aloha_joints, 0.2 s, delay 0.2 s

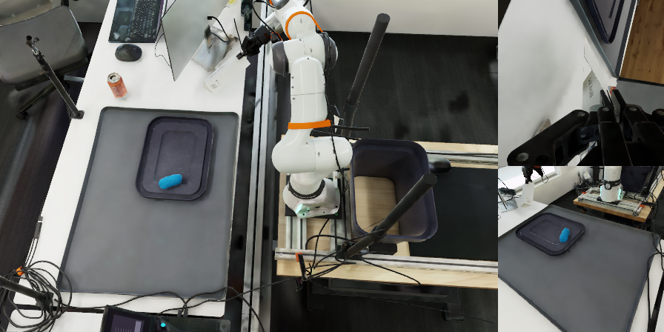R joints -80 53 -5 -72 55 82 -46, 584 283 159, -54 71 -45, -27 35 89, 7. Camera -618 160 1478, 45 3 -89, 7 -100 0
[-1.401, 0.920, -0.089, -1.254, 0.961, 1.427, -0.802, 0.08]

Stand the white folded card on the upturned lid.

[-1.346, 0.716, -0.069, -1.595, 1.016, 1.484, -0.904, 0.00]
